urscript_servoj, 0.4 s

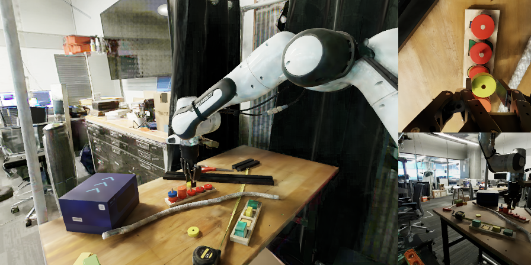R joints -15 37 15 -90 -9 125 -74, 696 -35 64, 0 0 -100, -97 23 0, 35. Camera 93 461 471, 71 -65 -25, -68 -73 -5
servoj([-0.2658, 0.6402, 0.2575, -1.5743, -0.1633, 2.1768, -1.2968])
rq_move(143)

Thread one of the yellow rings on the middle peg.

servoj([-0.2578, 0.6484, 0.2504, -1.5711, -0.1647, 2.1823, -1.2946])
rq_move(255)
